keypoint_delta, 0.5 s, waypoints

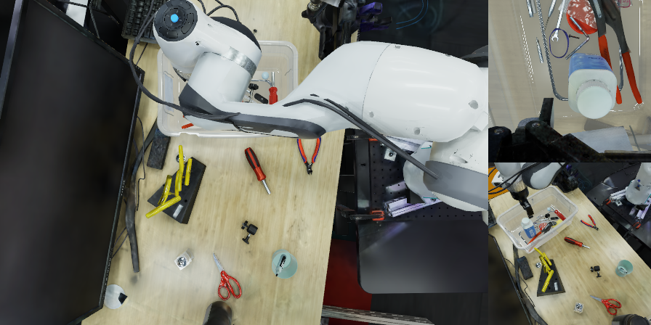R -106 810 247, 1 100 3, -14 3 -99, 88. Camera 1029, -1 100 5, 100 1 0

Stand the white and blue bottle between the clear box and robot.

R471575512499503494501497493
